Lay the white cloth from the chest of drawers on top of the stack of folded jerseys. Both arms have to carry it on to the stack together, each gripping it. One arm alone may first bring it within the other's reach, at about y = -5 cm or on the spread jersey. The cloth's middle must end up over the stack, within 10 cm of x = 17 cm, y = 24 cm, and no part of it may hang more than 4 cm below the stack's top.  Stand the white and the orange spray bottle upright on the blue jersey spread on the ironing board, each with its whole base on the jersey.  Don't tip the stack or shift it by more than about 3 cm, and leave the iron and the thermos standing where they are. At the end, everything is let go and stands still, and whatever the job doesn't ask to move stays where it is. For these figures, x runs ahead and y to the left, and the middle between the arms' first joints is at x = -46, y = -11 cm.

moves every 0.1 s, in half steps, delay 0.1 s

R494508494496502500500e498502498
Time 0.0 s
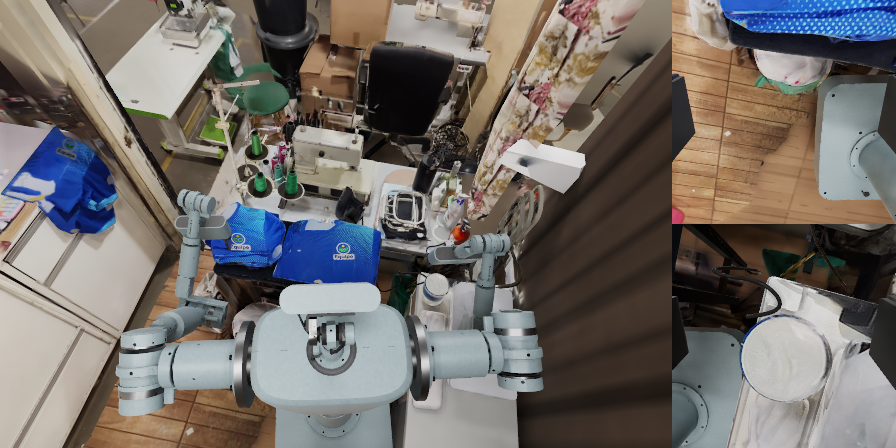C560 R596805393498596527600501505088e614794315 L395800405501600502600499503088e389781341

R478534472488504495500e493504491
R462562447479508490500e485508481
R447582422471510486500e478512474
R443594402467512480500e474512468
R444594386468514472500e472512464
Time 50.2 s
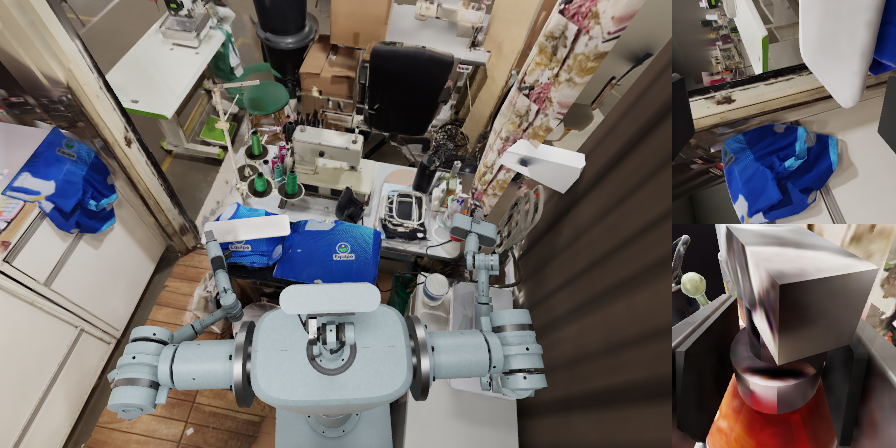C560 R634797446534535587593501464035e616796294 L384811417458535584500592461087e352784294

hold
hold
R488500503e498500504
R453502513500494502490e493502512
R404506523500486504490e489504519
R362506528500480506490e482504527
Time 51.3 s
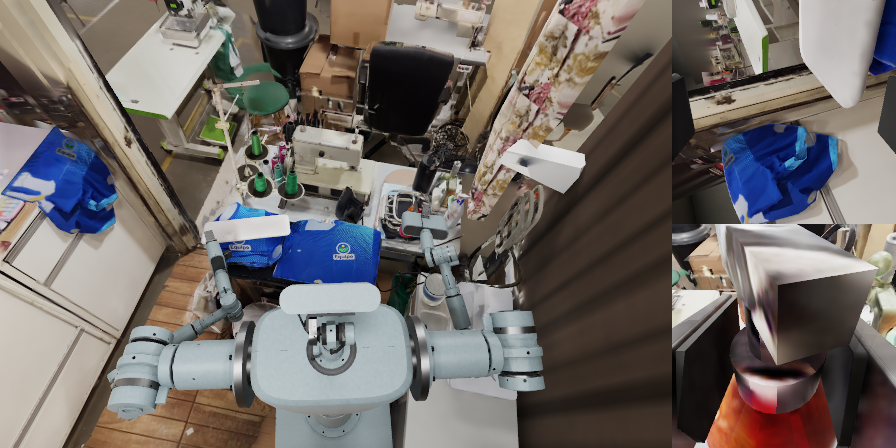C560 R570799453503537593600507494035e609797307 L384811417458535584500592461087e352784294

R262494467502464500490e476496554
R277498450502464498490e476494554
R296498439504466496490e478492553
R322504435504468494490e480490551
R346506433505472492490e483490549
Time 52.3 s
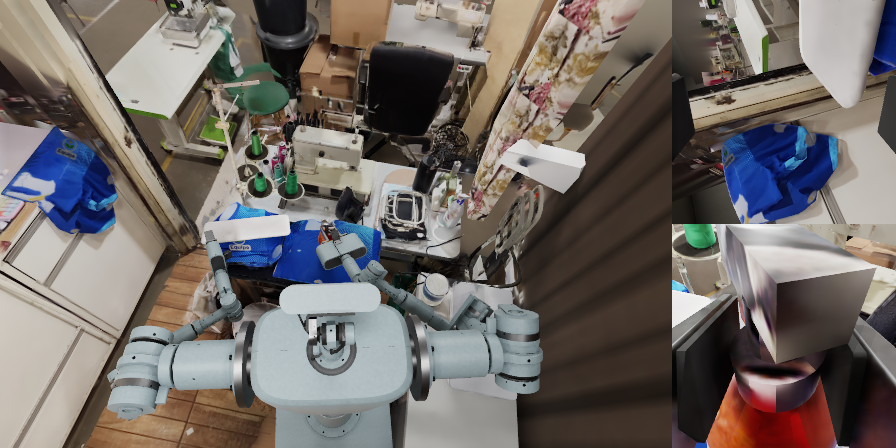C560 R491802427462535586591499541035e601794328 L384811417458535584500592461087e352784294

hold
hold
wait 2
R500506500
R500510500
R500510500
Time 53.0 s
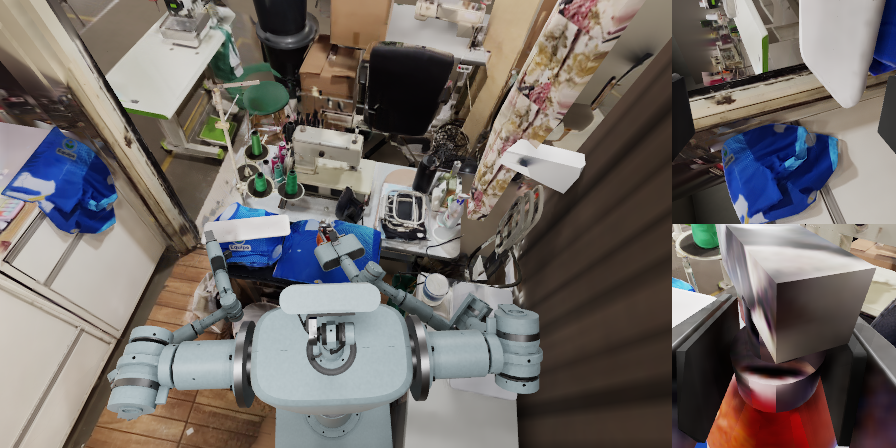C560 R491803427462535586591499541035e601794328 L384811417458535584500592461087e352784294

R500510500
R500510500e493506481
R500508500e491508479
R500508500
R500506500
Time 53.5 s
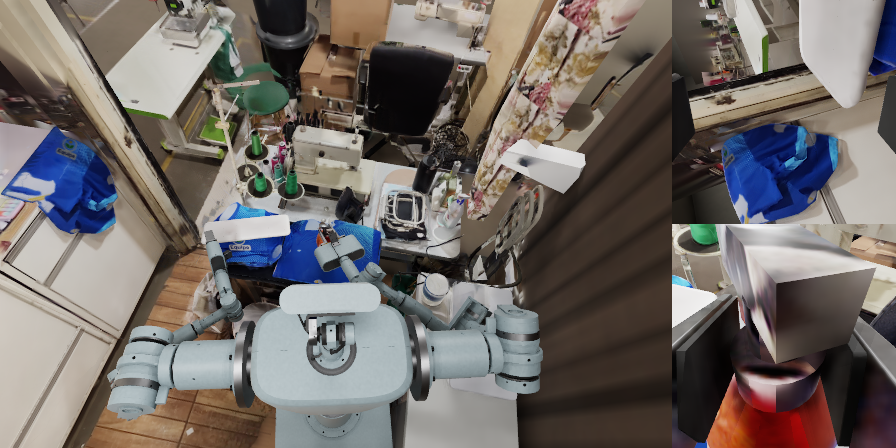C560 R491806427462535586591499541035e600795326 L384811417458535584500592461087e352784294

R500506500
R500506500
hold
R500502500
R500504500
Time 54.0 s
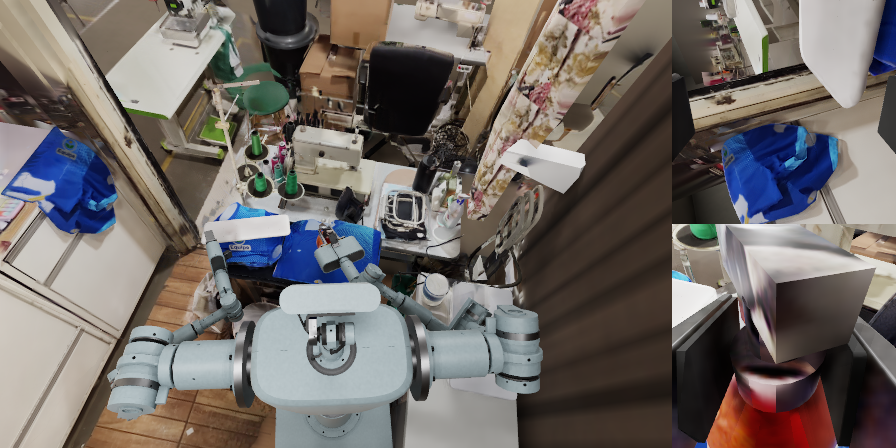C560 R491807427462535586591499541035e600795325 L384811417458535584500592461087e352784294

R500504498e495504488
R500504498e493504485
R500506500
R500504500
R500502500
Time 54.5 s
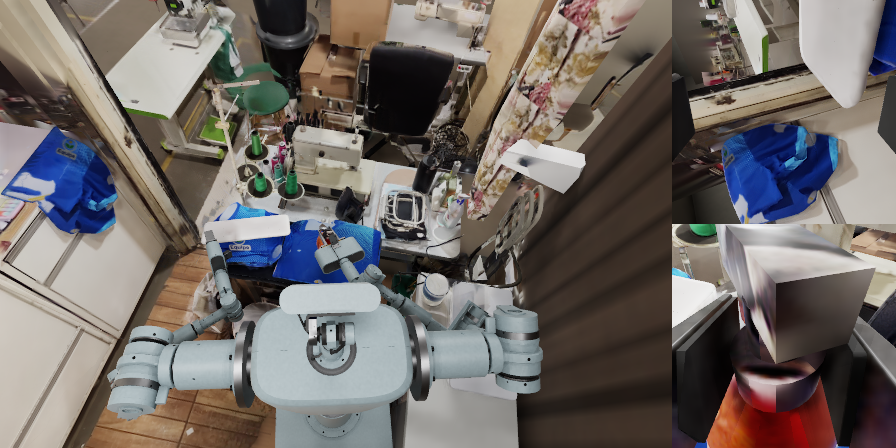C560 R491808427462535586591499541035e600795323 L384811417458535584500592461087e352784294

R498504500
R500504500
R500504500
hold
hold
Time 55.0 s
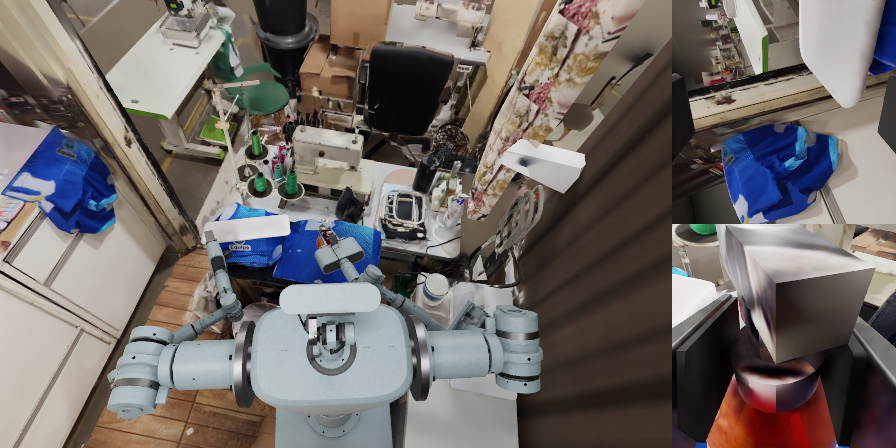C560 R491809427462535586591499541035e599796323 L384811417458535584500592461087e352784294

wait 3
R500500500500500500525
R500500500500500500525
R500500500500500500518
hold
hold
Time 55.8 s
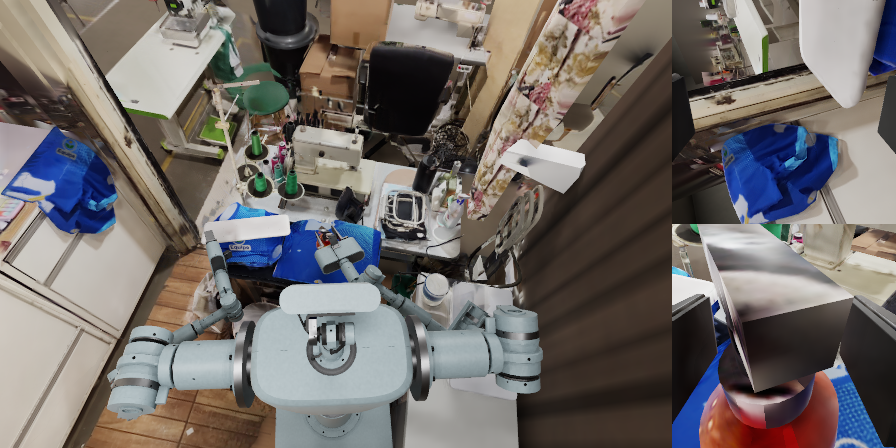C560 R491808427462534586591499541059e600796323 L384811417458535584500592461087e352784294

hold
R505500488500500500512
R510500479500500500512
R512500475
R512502473
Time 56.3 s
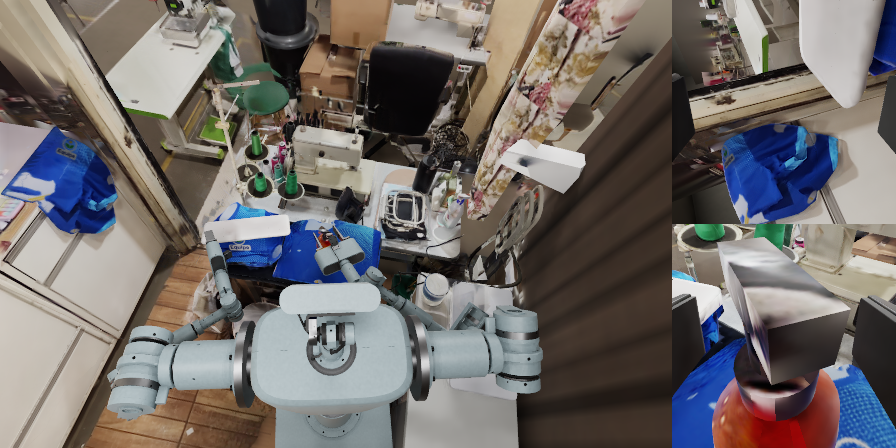C560 R492807423461533586591500541071e601796320 L384811417458535584500592461087e352784294

R512502477
R512498477500500500517
R512496475500500500517
R510494475500500500505
R512494475
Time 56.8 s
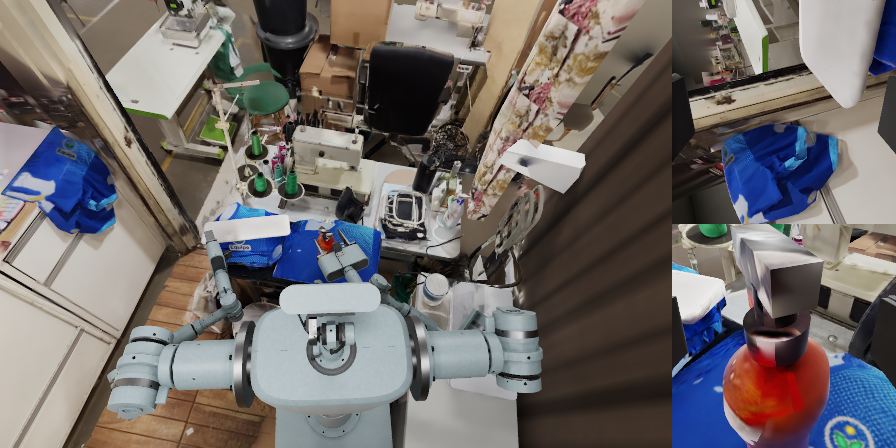C560 R494806418461533586591500541088e604797316 L384811417458535584500592461087e352784294

R512494475
R512496475
R510494473
R507498482
R503488492
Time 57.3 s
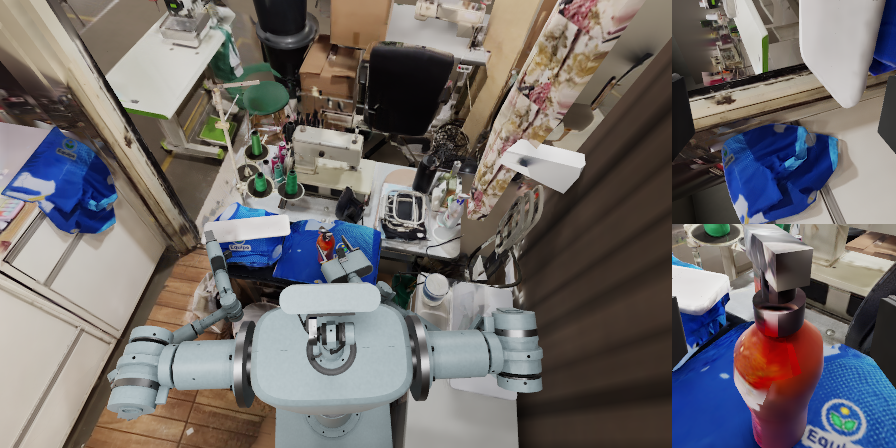C560 R497804412461533586591500541088e606798312 L384811417458535584500592461087e352784294

R502476498e494502496
R500470498e492502495
R502472496
R500472496
R500472498
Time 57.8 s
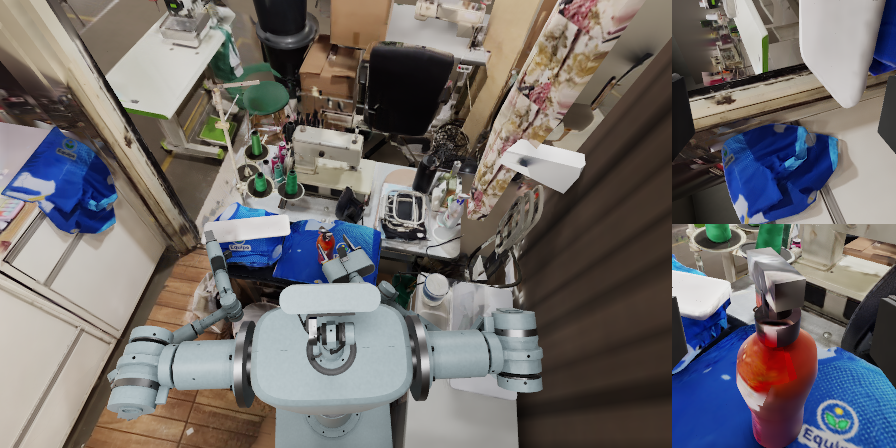C560 R498799410462534586591499541088e606798312 L384811417458535584500592461087e352784294

R500472498
R502474498
R502474498
R500472498
R500470498
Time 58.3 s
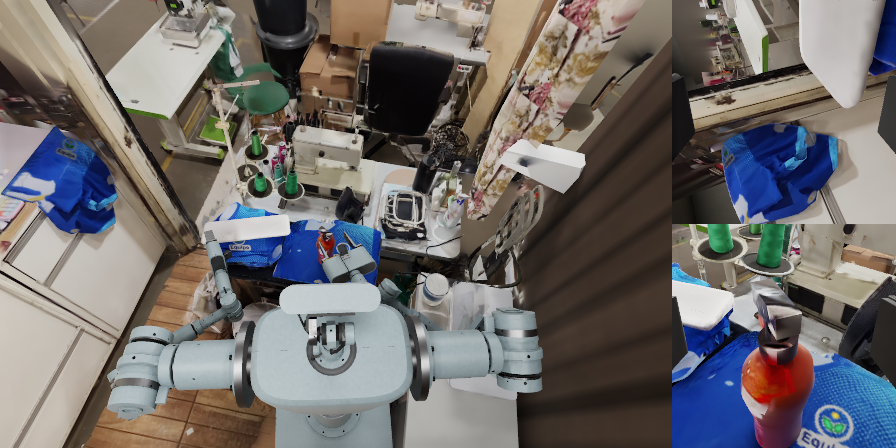C560 R498792410462534586591499541088e605797313 L384811417458535584500592461087e352784294

R500470498
R500472498e486502497
R500470498e484502497
R500470496
R500476496
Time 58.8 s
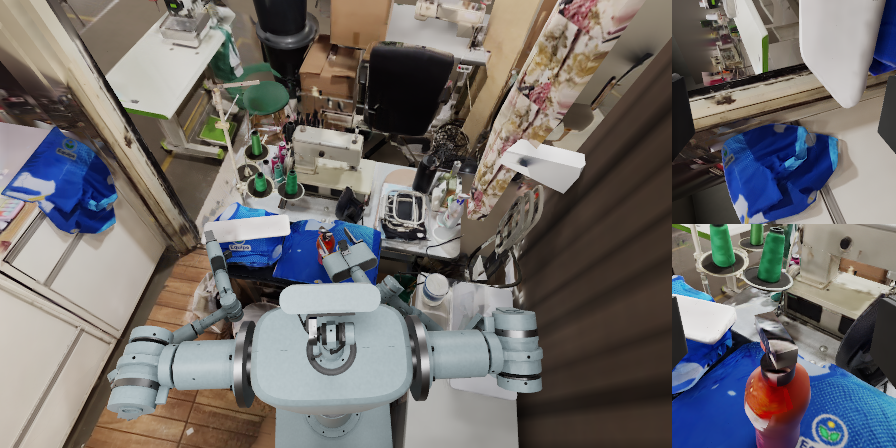C560 R499784409462534586591499541088e602797315 L384811417458535584500592461087e352784294

R500476498
R500472498
R500470498
R500470498
R500474498e480502497
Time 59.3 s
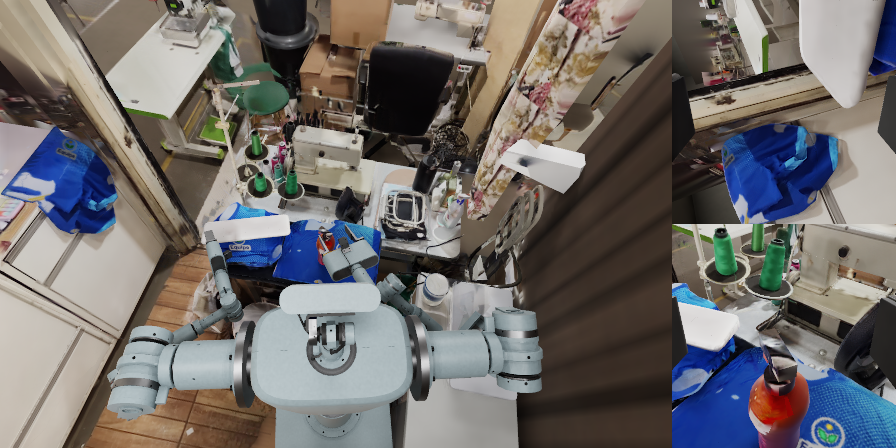C560 R499777408462534586591499541088e599797316 L384811417458535584500592461087e352784294

R500486500e487502491
hold
hold
hold
R505502508e498500498
R523508538500506500500e498500494
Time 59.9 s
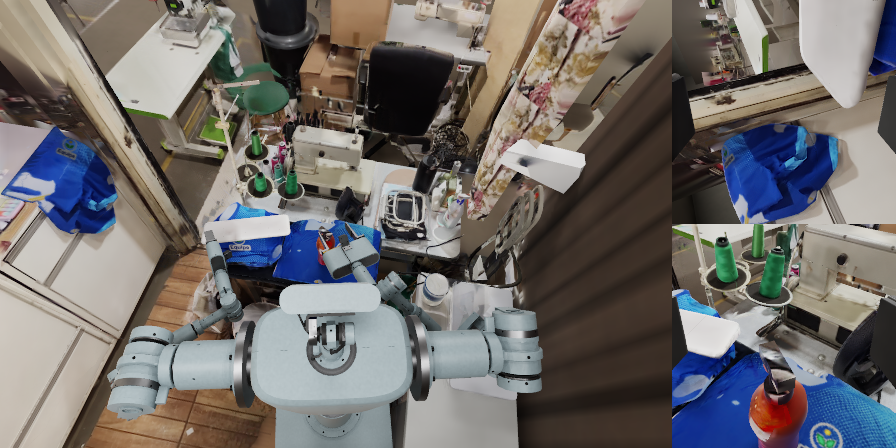C560 R500775411462533586592499540088e597797315 L384811417458535584500592461087e352784294

R549518576498512502500e499502490
R579530608498518502500e499502484
R613542628500524502500e502502476
R649558637500528502500e504502472
R685576635498532502500e506502470
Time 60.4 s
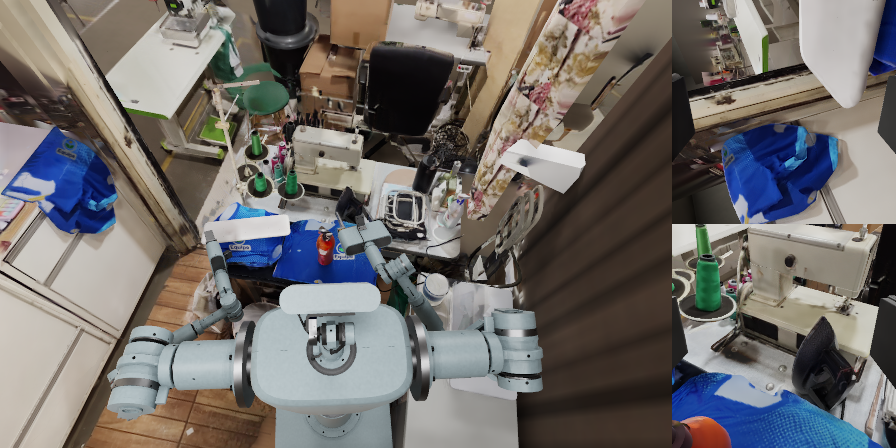C560 R528785442479532592598502521088e597798311 L384811417458535584500592461087e352784294

R716588624496534502500e506502470
R739598603498536502500e508502470
R753606574498536500500e510500471
R756610542496536498500e510500473
R746604515498534498500e510500475
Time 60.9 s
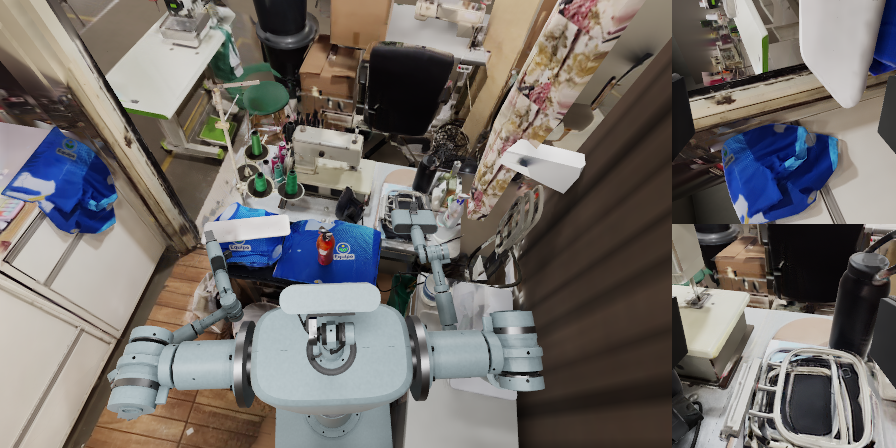C560 R592810463509533594599502490088e599798304 L384811417458535584500592461087e352784294

R721594492498530498500e510500477
R686580477496526498500e509498483
R638558476498520498500e509498489
R579534484500512500500e505500492
R529514492e502500496
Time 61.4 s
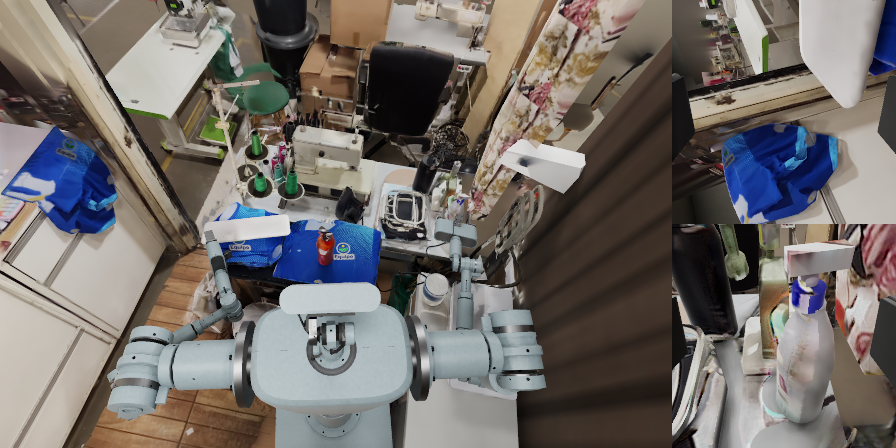C560 R629825459526534590596500472088e601798300 L384811417458535584500592461087e352784294

R506502498
hold
hold
hold
R503504510500500500491
R509508521500500500491
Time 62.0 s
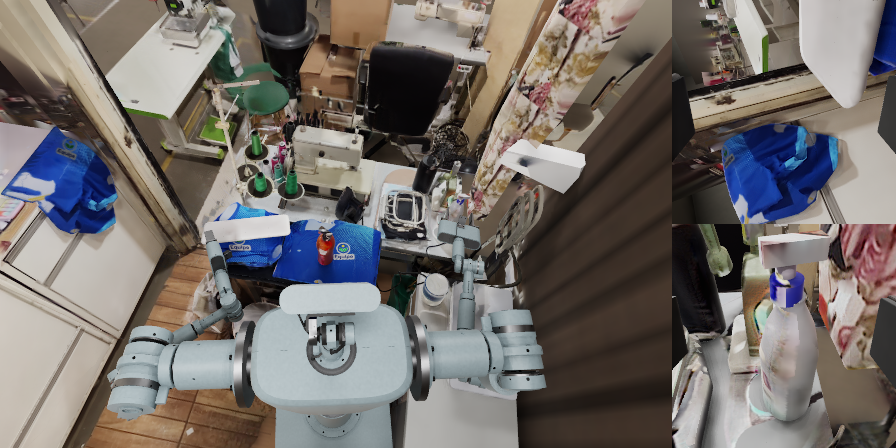C560 R630827460527534590596500472082e602798302 L384811417458535584500592461087e352784294

R510508525
R510508527
R508508525
R508508525500500500491
R510508525500500500491
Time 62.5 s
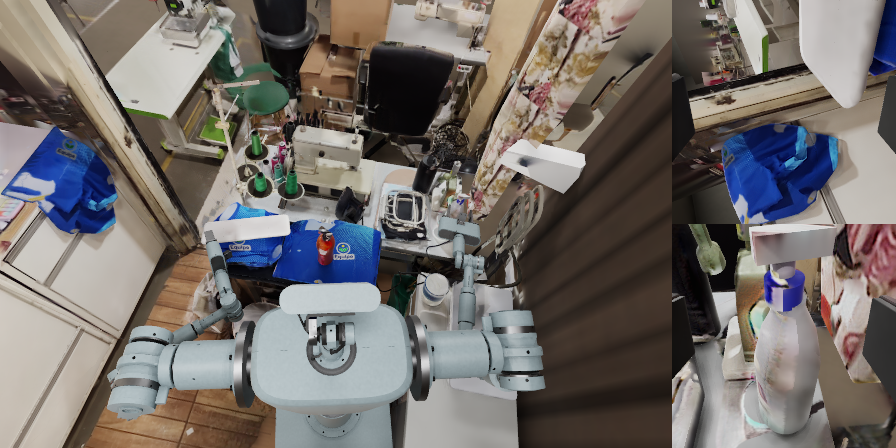C560 R632829466527534590596500472076e603797307 L384811417458535584500592461087e352784294

R510506525
R508508525
R508506525
R508506523
R507506521
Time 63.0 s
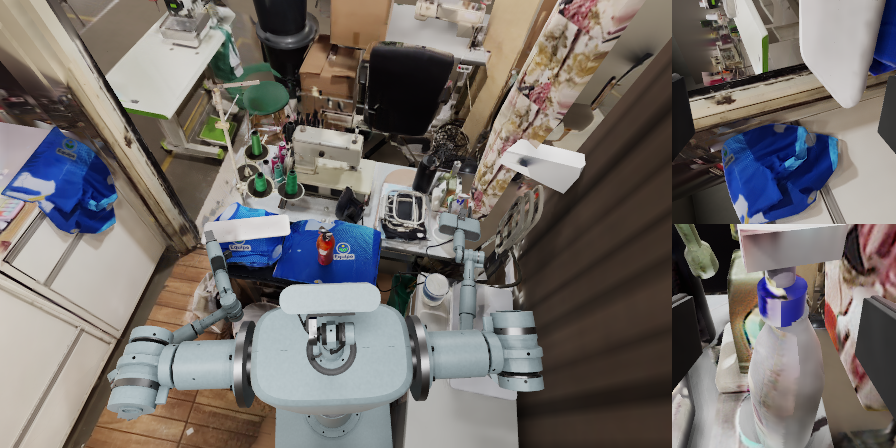C560 R634831472527534590596500472074e605796314 L384811417458535584500592461087e352784294

R505506516
R505504514
R505502510
R503502510
R503504512
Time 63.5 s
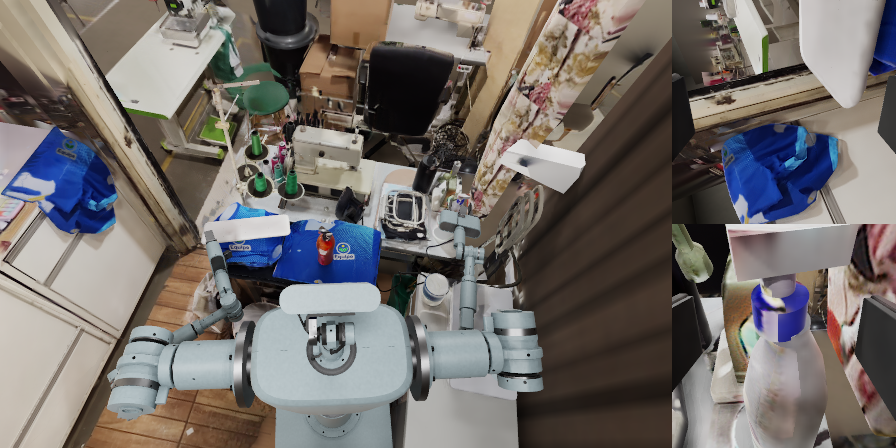C560 R635832475526534590596500472074e606795317 L384811417458535584500592461087e352784294

R503504512
R503504510
R503502508
R503502508
R503502508
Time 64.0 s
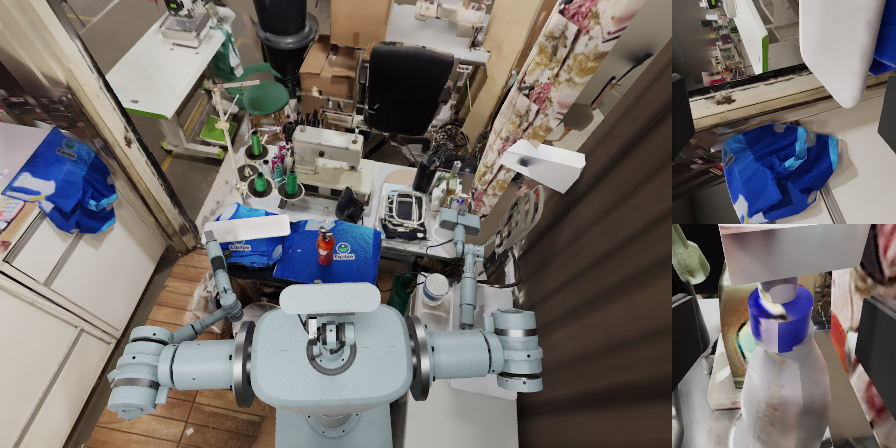C560 R636833478526534590596500472074e607794320 L384811417458535584500592461087e352784294

R502502506
R502502506
R504502506
R502502504
R502500504
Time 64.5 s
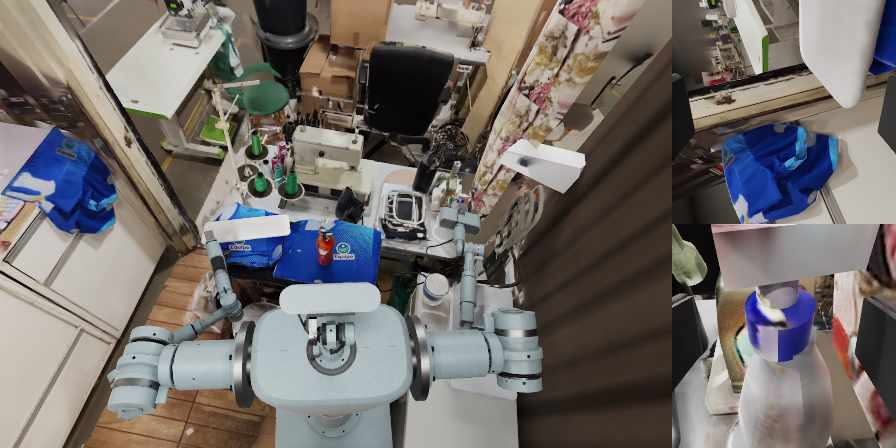C560 R636834479526534590596500472074e607794322 L384811417458535584500592461087e352784294

R502500504
R502502504
R502502504
R502502504
R502502504
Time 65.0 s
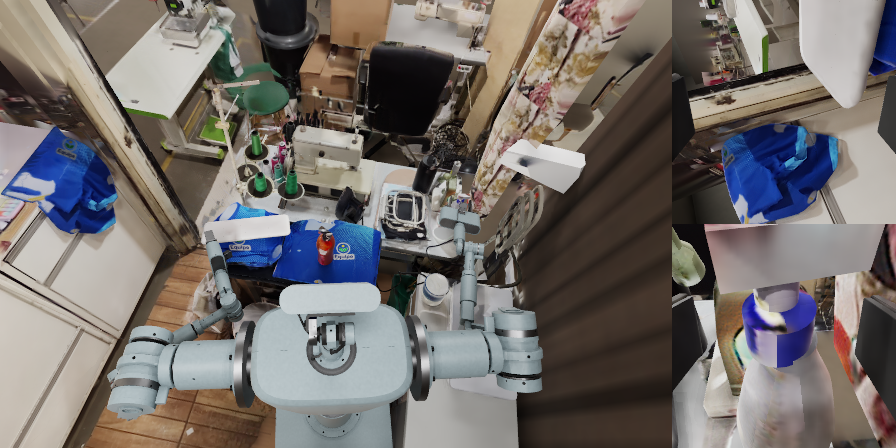C560 R636834480526534590596500472074e607793323 L384811417458535584500592461087e352784294

R502502504
R502500506
R502500506
hold
R500500500500500500460
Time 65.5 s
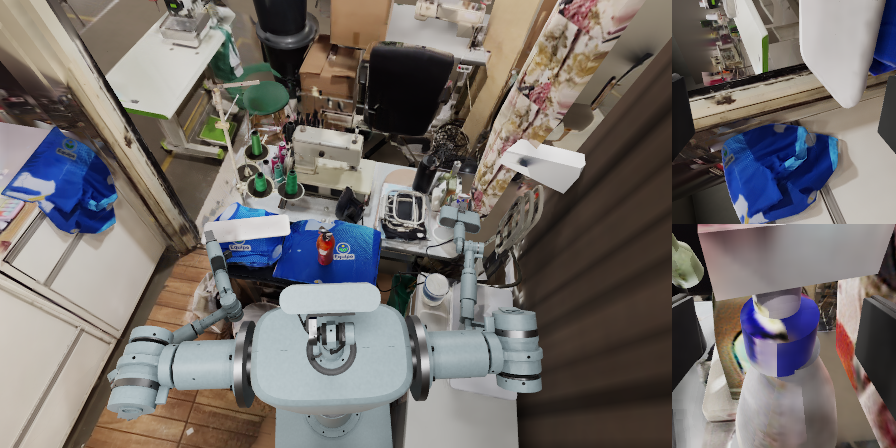C560 R637835482526534590596500472074e607793324 L384811417458535584500592461087e352784294

R500500500500500500460
R500500500500500500460
R500500500500500500462
R500500500500500500468
R500500500500500500469
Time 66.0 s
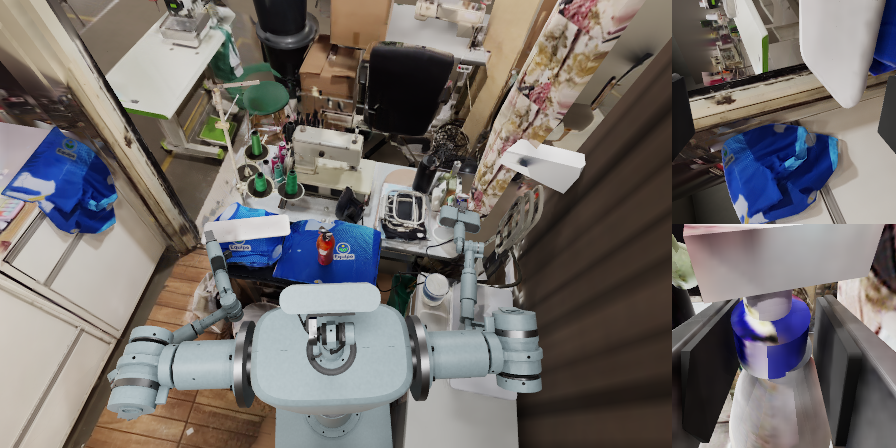C560 R637834482526534590596500472032e607793324 L384811417458535584500592461087e352784294

R500500500500500500469
R500500500500500500469
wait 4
R500488500
R498476500
R498472500
R498472498
R498478500
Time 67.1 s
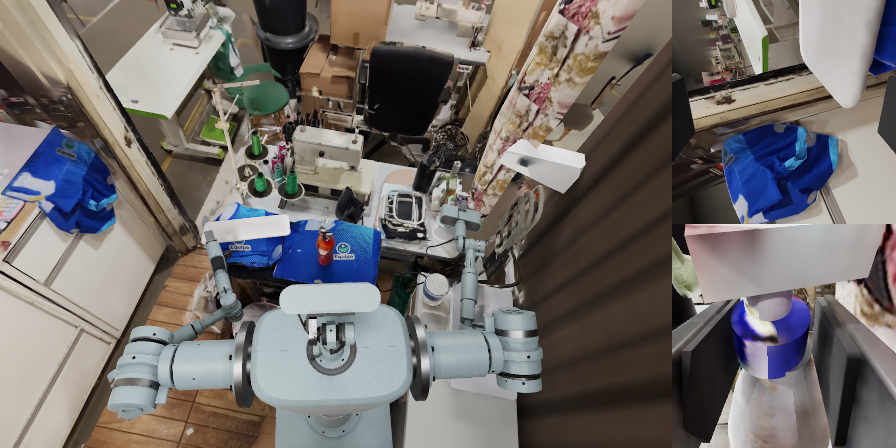C560 R636830481526535590596501472032e608793323 L384811417458535584500592461087e352784294

R498478498
R496474494
R496470494
R496470494
R496472494
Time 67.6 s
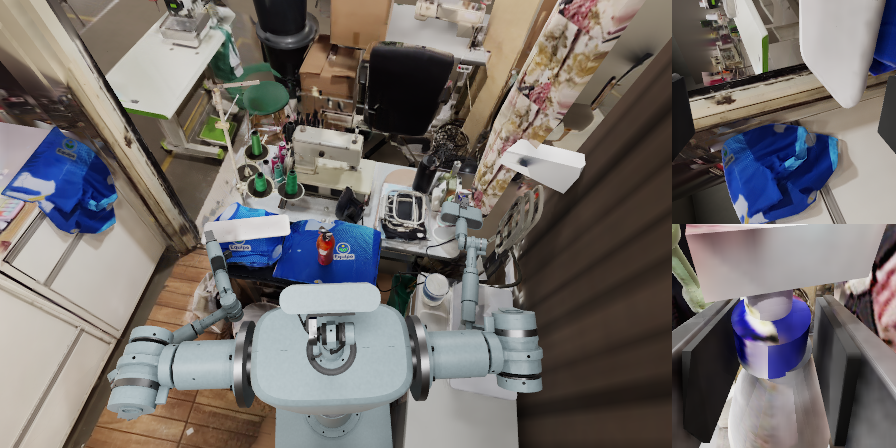C560 R635824480526535590596500472032e608794321 L384811417458535584500592461087e352784294

R496472494
R496478496
R496478496
R494474494
R494470494
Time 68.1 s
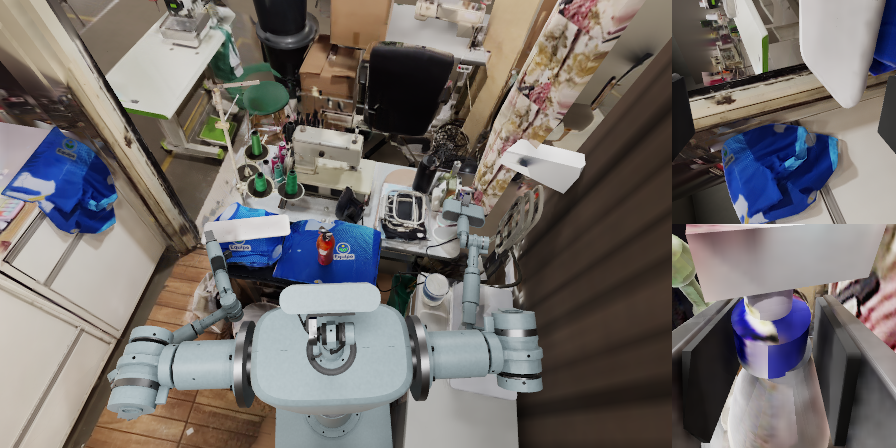C560 R635817478526535590596500472032e608794320 L384811417458535584500592461087e352784294

R496472494
R496472494
R494472494
R497472492
R496476494
